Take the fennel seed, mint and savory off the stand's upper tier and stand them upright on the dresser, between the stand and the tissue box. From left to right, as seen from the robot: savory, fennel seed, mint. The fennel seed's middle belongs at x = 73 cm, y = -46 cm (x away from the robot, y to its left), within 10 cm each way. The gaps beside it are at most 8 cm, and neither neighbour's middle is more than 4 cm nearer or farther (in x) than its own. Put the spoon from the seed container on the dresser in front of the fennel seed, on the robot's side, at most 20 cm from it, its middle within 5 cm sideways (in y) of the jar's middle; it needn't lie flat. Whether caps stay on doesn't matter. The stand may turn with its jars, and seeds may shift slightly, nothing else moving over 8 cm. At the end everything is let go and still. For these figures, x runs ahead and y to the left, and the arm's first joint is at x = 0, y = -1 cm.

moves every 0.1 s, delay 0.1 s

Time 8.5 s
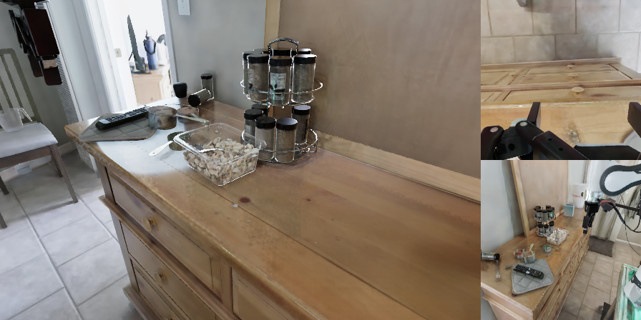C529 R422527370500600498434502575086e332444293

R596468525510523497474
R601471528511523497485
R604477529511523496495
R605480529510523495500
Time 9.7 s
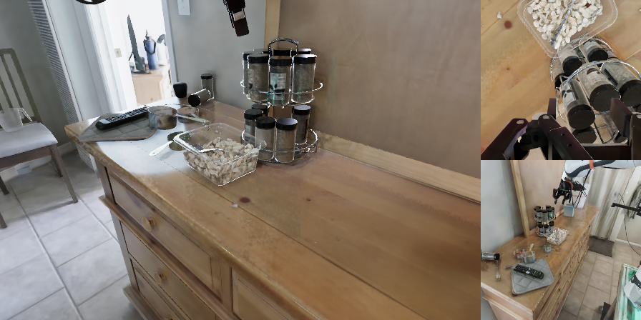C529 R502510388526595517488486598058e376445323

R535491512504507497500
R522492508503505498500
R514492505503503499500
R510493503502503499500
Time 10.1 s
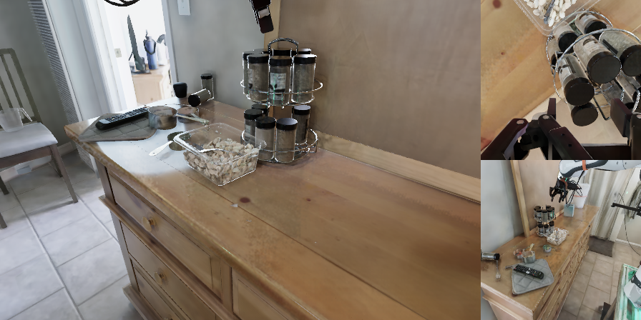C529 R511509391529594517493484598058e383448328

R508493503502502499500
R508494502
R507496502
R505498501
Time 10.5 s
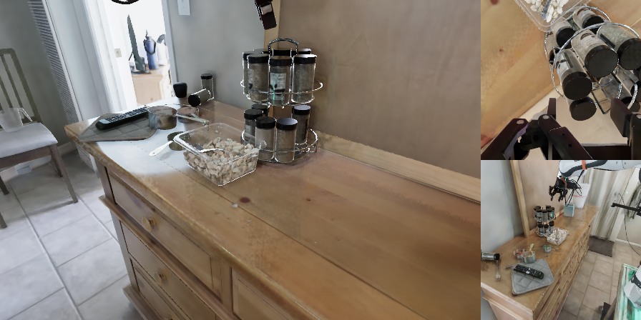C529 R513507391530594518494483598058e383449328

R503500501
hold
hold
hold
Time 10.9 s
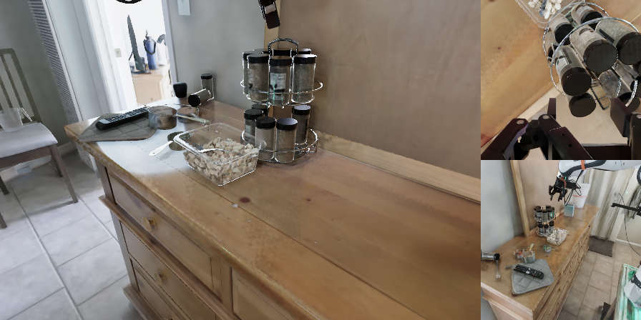C529 R514507391531593518495482598058e384449328

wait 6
R500505501
R502510502
R507524505
R511537508
R514543510
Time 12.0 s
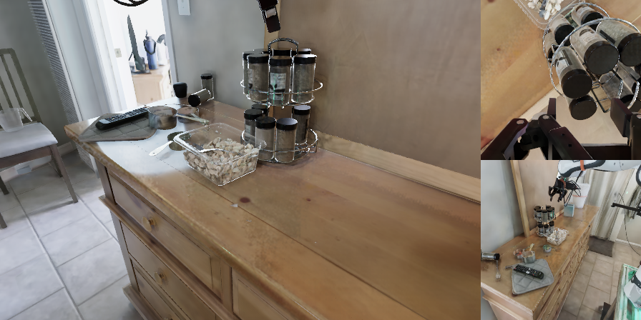C529 R515510392530594518495482598058e385450329

R515545510
R511536508
R507526506
R504517504
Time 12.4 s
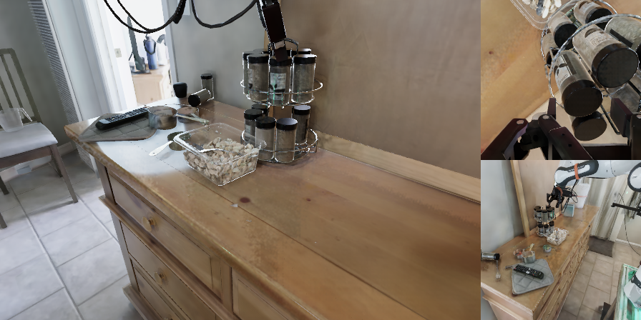C529 R519522394530594518496483598058e390454332

R502512503
R501507502
R500505502
R499503501
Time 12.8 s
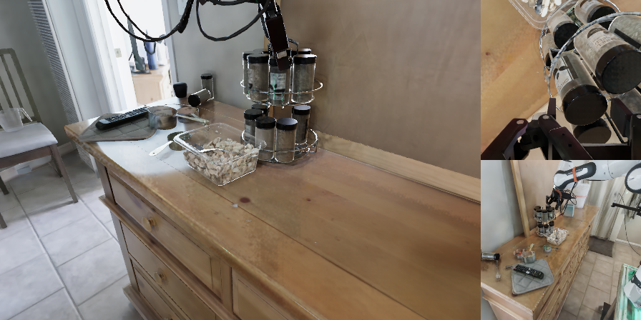C529 R520525395530594518496483598058e391455333

R499503501
R499503501501498499460
R498503501501498500460
R498503500500498500460
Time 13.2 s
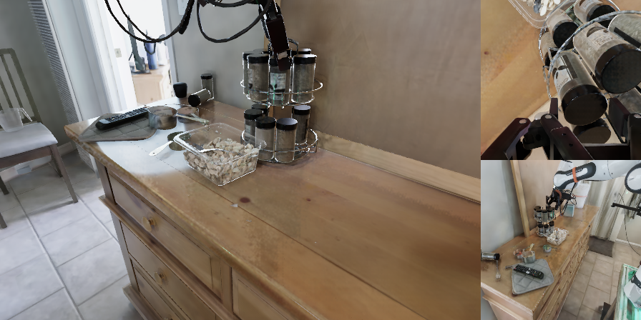C529 R520526395530594518496482598050e391455333

R498502499500499500460
R498499499500499500460
R498496499500499500460
R498490500
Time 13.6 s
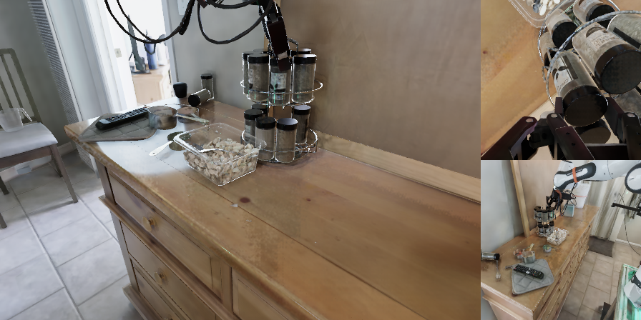C529 R520526396530593519495482598046e392455333

R498485500
R498482500
R498480499
R498483499
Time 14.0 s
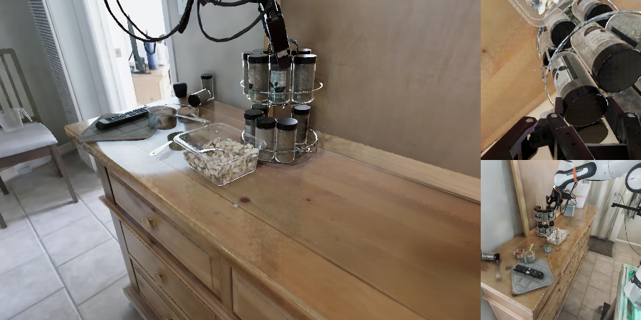C529 R520524396531593519495482598046e391454333

R498486498
R498489498
R498491498
R498491498
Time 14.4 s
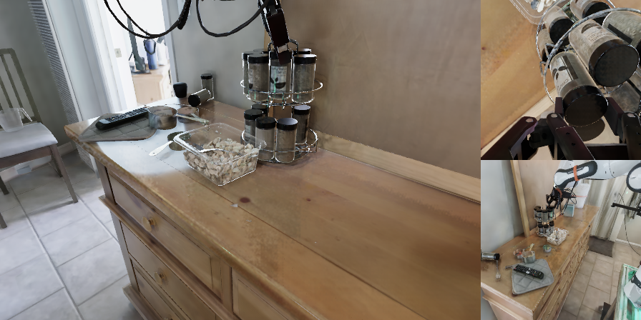C529 R520523396531593520494481598046e391454332

R498491498
R498492499
R499494499
R500497499
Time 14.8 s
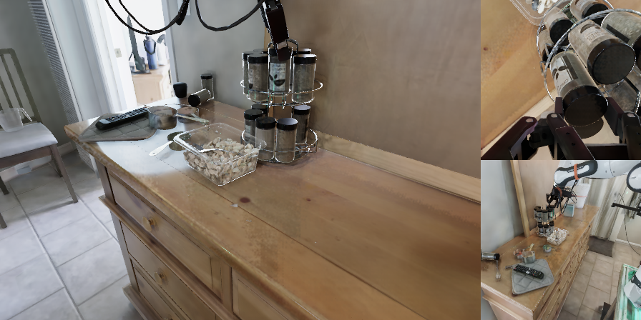C529 R520521396530593519494482598046e391454332

hold
hold
R501502500
hold
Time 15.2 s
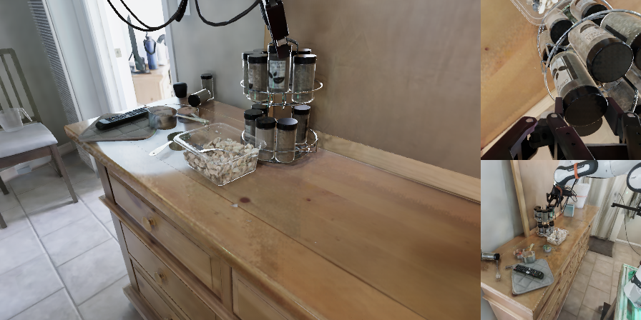C529 R520520395530594519494482598046e391454332

hold
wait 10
R501493500
R501486500
R502475498
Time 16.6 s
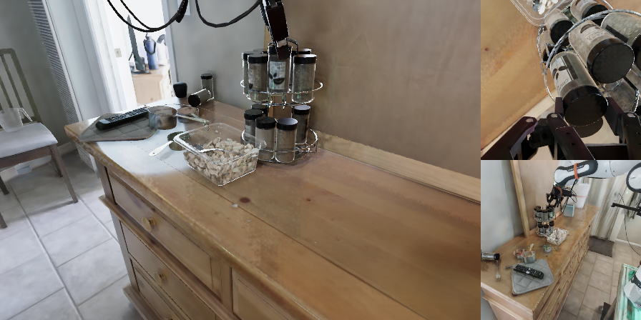C529 R520520396530593519494482598046e391454332

R501467495
R507471479499502501490
R512479465499503501490
R521498445499505501490
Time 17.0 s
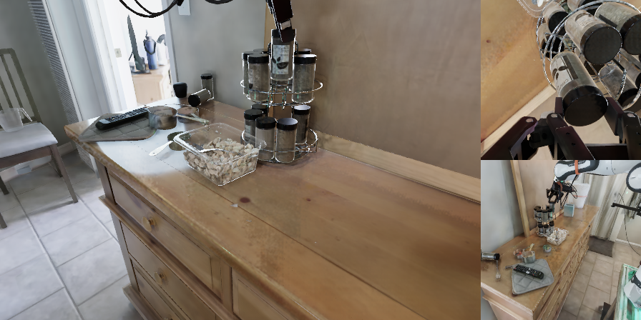C529 R522512394531593519495482598046e391454332

R528514433500506501490
R532531429500507501490
R535543431501507501490
R538552437502506500490
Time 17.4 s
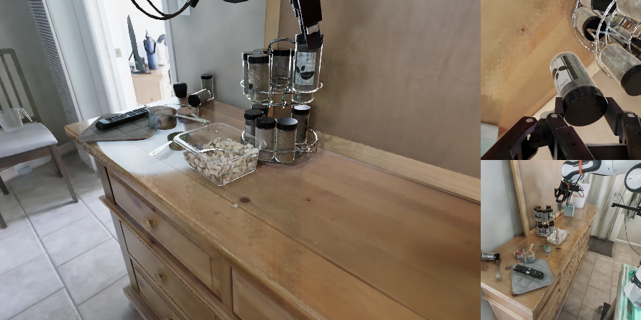C529 R531515373531594515502484599046e395455328

R541557443502506499490
R542559445502506499490
R544558446501506498490
R545554447501506498490
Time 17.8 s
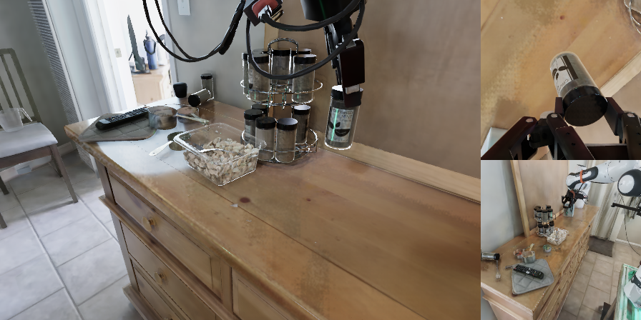C529 R542533354531594513508483598046e403461325

R546550448501506498490
R542543456502505497490
R538538464502504497490
R529532478502502497490
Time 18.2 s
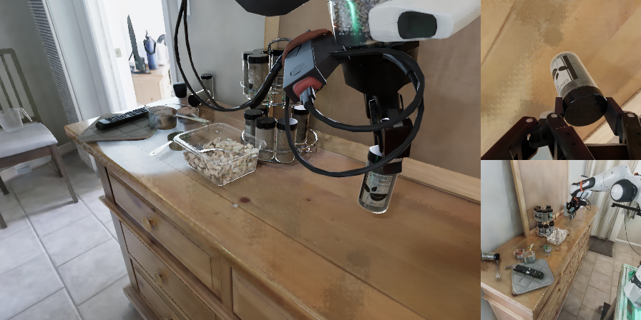C529 R552550337531595511514484598046e413470322

R522527489501501497490
R516521498501501497490
R512517503502501497490
R509511504502500497490
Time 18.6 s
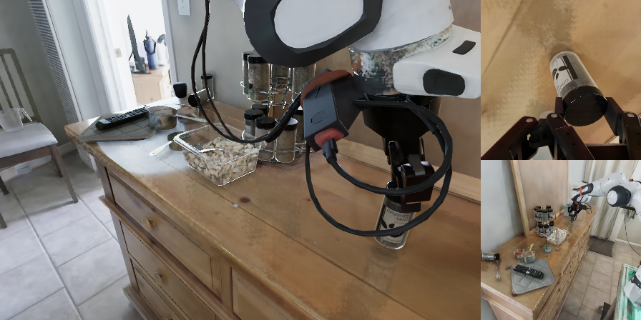C529 R557560332531594510516484597046e418477321

R508507503502500497490
R507502502502500497490
R506500502
R505500502
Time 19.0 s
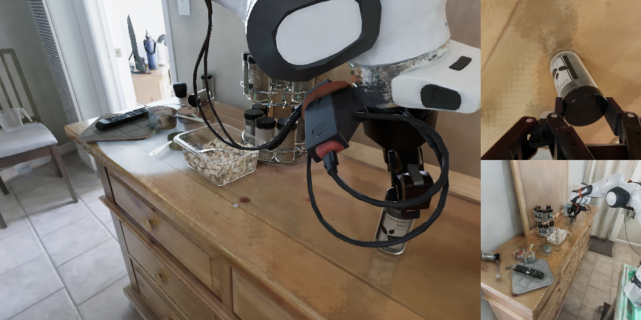C529 R557562332532594511516484597046e419479321

R505500502
R505500502
R504500501
R502500500
hold
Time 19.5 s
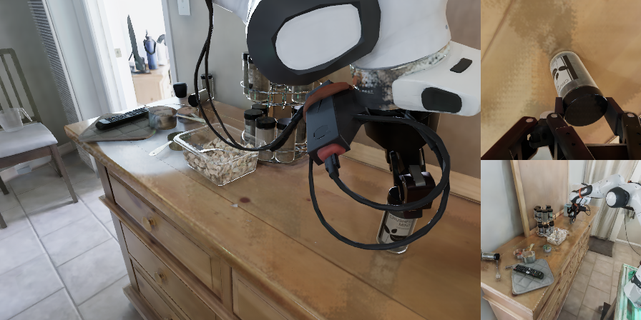C529 R559562332533594512515482597046e419479321

hold
hold
hold
R500500500500500501520
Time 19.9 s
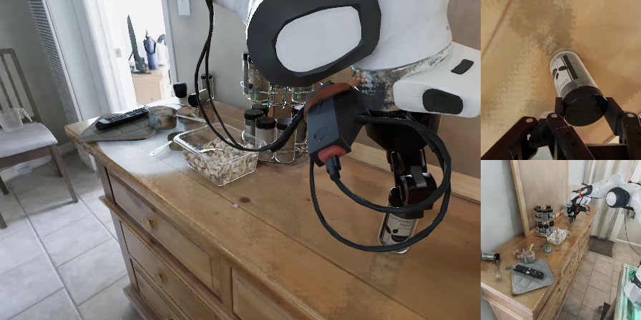C529 R559562332534593512515482597046e419479321

R499499500500500501520
R497494499500500501520
R495488498500500501513
R487472500499496501500
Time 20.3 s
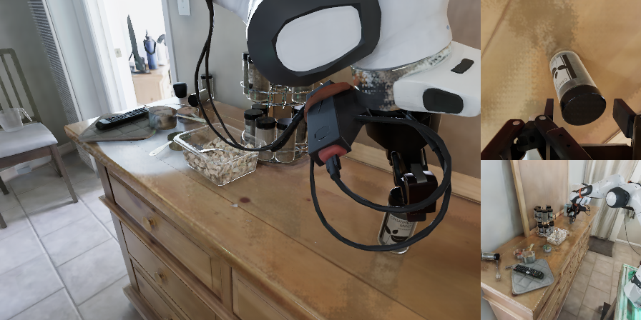C529 R559562332534593512515482597064e419478321

R479456502499492502500
R466444514497480503500
R454439526496469505500
R446443536494461505500
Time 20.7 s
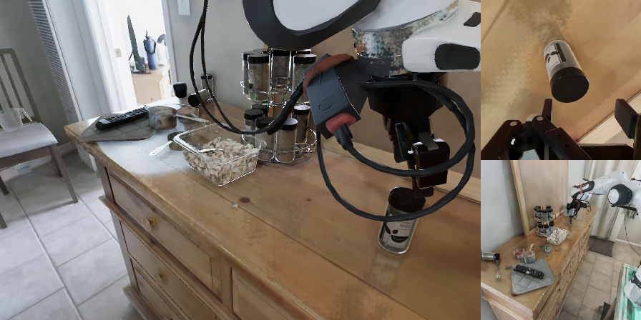C529 R557550335534593515503483598066e416474320

R442449540493457505500
R441457544491455504500
R441463546490455503500
R440467551490455501500
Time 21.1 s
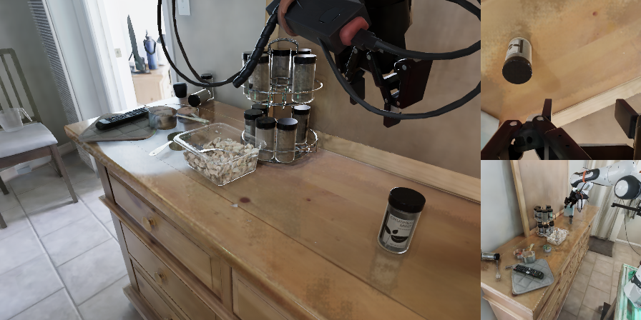C529 R545533350525594524461487591066e409466320

R439469555490455500500
R439470558489455499500
R438471561489455499500
R440473561489456498500
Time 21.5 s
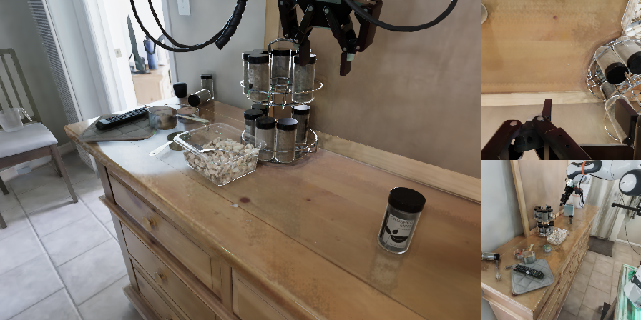C529 R531522371515595528423493563066e404461322

R443474561490456497500
R451477553491460496500
R459480545492465496500
R470486528493474497500
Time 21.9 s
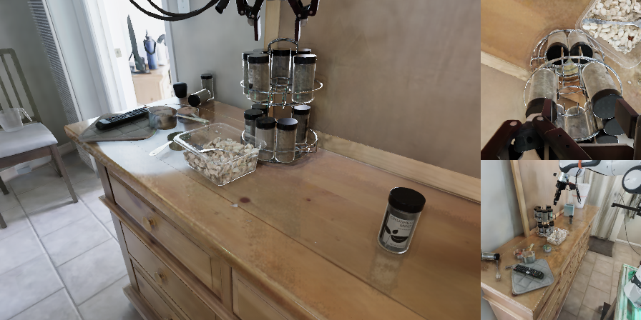C529 R515514393507596529403500523066e400459327

R479491515493482498500
R488496502494490499500
R493499495494495500500
R495501492494498501500
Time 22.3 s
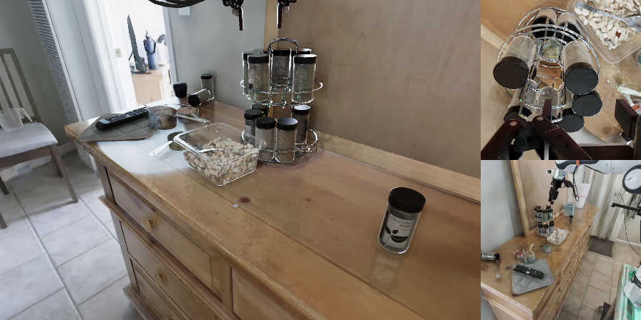C529 R509511401505596528400504505066e399459329

R496502491495499501500
R497502492495500501500
R497502492495500501500
R497501494496500501500
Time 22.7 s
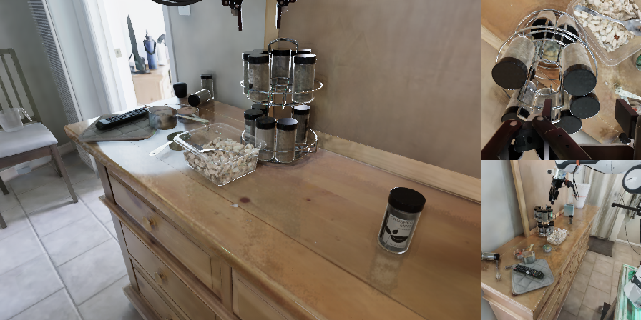C529 R509511400504596527400503503066e399459329

R499500497
hold
hold
hold
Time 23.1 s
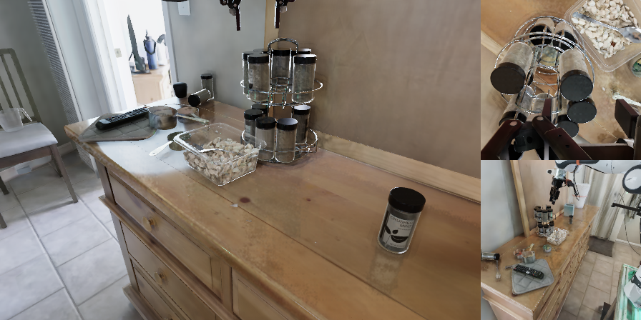C529 R508511399503597524400503502066e399459329

hold
hold
hold
hold
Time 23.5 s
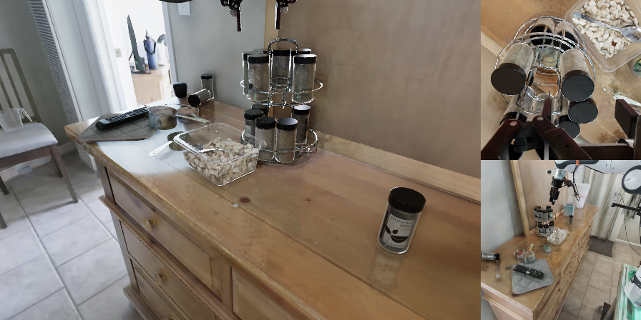C529 R509511399503597524400503502066e399459329

hold
R499504501
R500509502
R501521505
R502532507500499499500
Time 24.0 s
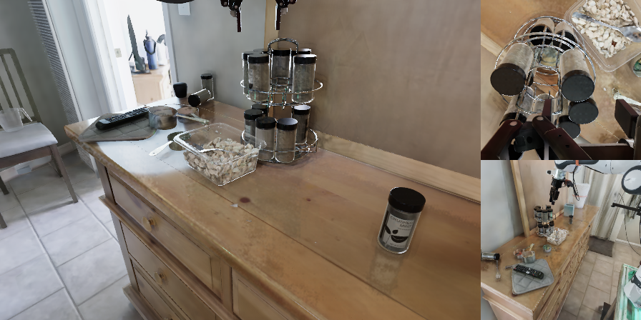C529 R509512399503597524400502503066e400459330

R503536508
R502536508
R501528505
R500521503
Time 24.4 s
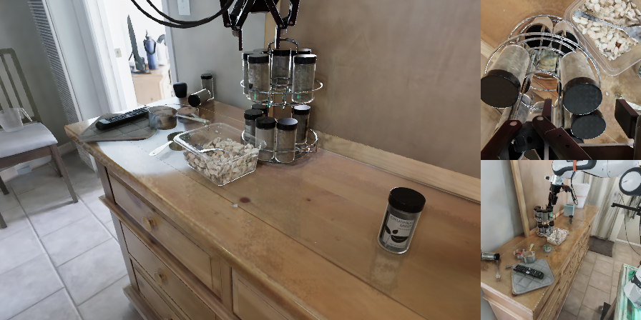C529 R509520402502597523400501502066e401461331

R500514501
R500512500
R500509500
R499507499
